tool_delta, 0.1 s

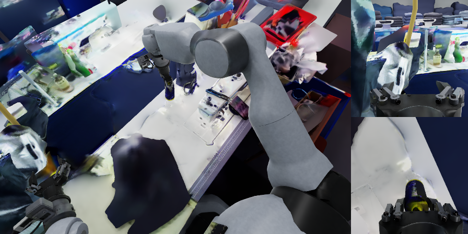R -34 706 557, 12 99 5, -41 1 91, 50. L -467 628 147, -62 30 72, 76 0 65, 90. Camera 852, 0 88 48, 100 0 0

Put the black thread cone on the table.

R505501524500499500458
